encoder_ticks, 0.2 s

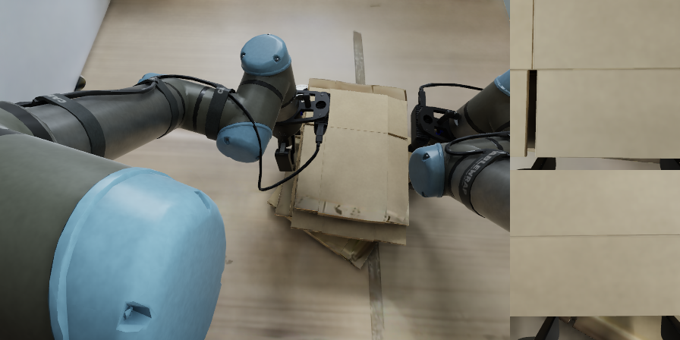R joints -75 -105 -122 -40 102 -72, 491 -248 49, 1 25 -97, 100 -5 -1, 87. L joints -101 -112 -112 -43 78 80, 504 7 50, -1 -25 -97, -100 4 0, 88. Camera 91 37 796, 43 6 -90, 12 -99 -1
1198,856,655,1593,3214,1229,87,897,775,774,1558,2930,2960,88

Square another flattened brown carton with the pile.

1207,863,643,1611,3221,1250,88,897,773,779,1548,2921,2982,88
